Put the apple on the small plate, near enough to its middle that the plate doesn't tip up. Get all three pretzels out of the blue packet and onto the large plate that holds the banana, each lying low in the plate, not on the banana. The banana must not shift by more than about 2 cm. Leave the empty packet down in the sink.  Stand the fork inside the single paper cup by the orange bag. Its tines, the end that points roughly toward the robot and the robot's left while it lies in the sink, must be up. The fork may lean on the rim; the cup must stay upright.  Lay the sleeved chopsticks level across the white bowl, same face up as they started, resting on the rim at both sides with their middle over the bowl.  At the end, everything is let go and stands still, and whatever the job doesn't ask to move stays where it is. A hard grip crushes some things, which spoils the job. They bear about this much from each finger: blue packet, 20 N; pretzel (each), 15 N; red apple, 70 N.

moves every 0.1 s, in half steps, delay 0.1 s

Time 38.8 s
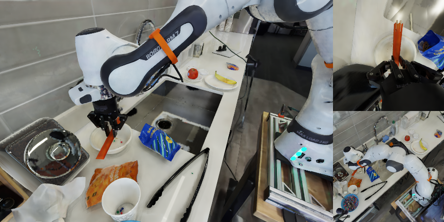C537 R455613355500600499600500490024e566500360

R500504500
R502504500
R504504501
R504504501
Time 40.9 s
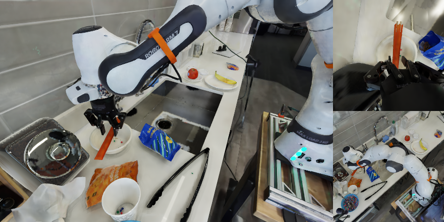C537 R454610355499600501600501491045e566499359

R552432509498542498540
R563448509496548499532
R564468507491552497523
R562482505489554498514
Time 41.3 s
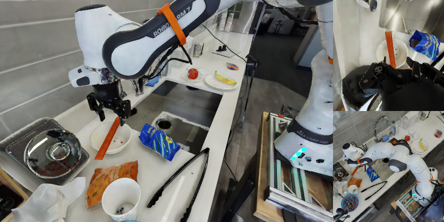C537 R459600358499600502596501471079e571491359

R551494503488554500505
R543500503487554504500
R536502500485554507500
R535504500485554507500
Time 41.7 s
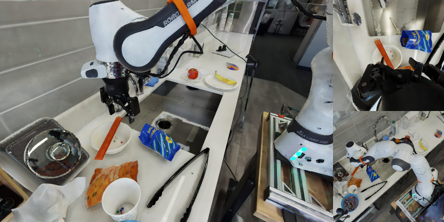C537 R467598360501600498585498447088e576485359

R533502502485554507500
R533500502485554507500
R531500503485554507500
R531500503485554507500
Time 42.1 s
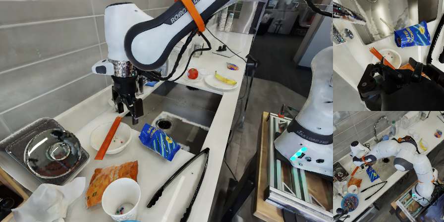C537 R472599361498600492567496426088e580481360

R529498505485554507500
R529498505485554507500
R528498507485554507500
R528498507487554506500
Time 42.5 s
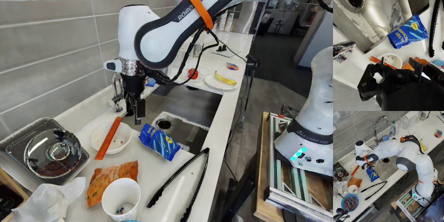C537 R476599362494599487545491411088e584478360

R528498507487554504500
R528498507487554504500
R528498507487554506500
R528498507487554506500
